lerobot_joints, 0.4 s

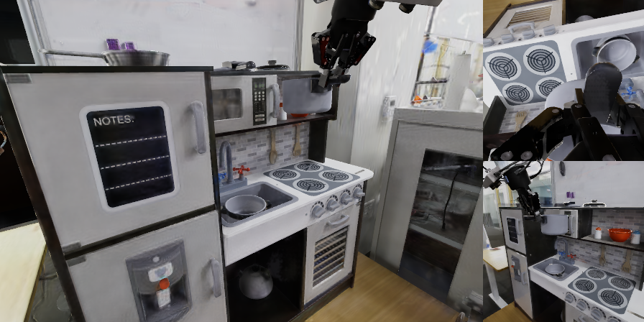R joints 1 -23 -12 -144 -10 143 8, 495 -105 334, 37 -10 -92, 23 97 -1, 30. Camera 165 344 331, 80 -52 -31, -56 -83 -4
{"j1.pos": 0.9, "j2.pos": -23.0, "j3.pos": -12.2, "j4.pos": -144.1, "j5.pos": -9.7, "j6.pos": 142.7, "j7.pos": 7.9, "grip.pos": 34}

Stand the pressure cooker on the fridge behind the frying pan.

{"j1.pos": 6.9, "j2.pos": -26.3, "j3.pos": -10.4, "j4.pos": -127.3, "j5.pos": -4.9, "j6.pos": 123.9, "j7.pos": 0.7, "grip.pos": 0}
